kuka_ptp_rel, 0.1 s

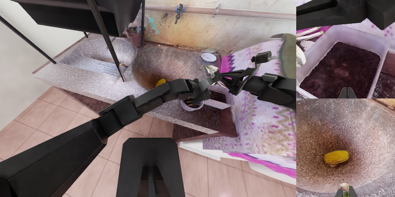R joints -87 87 115 -123 -71 -5 -1, 488 -294 130, 77 52 -39, 58 -81 7, 5. L joints 35 3 -61 92 36 -15 -42, 429 -259 72, 9 -93 -36, -100 -9 0, 1. Torso joints 60. Base. Camera 217 26 398, 50 0 -87, 0 -100 0

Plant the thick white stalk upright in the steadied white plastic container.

R: PTP_REL {A1 0.21, A2 -0.16, A3 0.15, A4 0.21, A5 0.00, A6 0.00, A7 -0.22}
R: GRIP(1.9)
L: GRIP(1.4)
